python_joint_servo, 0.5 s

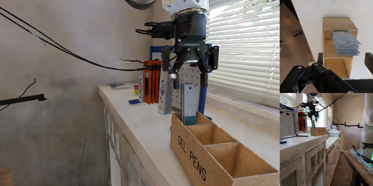R joints -22 4 -1 -102 -12 105 104, 511 -277 184, -11 -16 -98, 83 -56 0, 71. Camera 163 -463 272, 66 70 -27, 73 -68 0
arm.servo_j([-0.388, 0.072, -0.023, -1.785, -0.209, 1.830, 1.821])
arm.gripper.move(0.071)

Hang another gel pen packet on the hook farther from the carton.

arm.servo_j([-0.395, 0.077, -0.023, -1.796, -0.201, 1.844, 1.815])
arm.gripper.move(0.070)
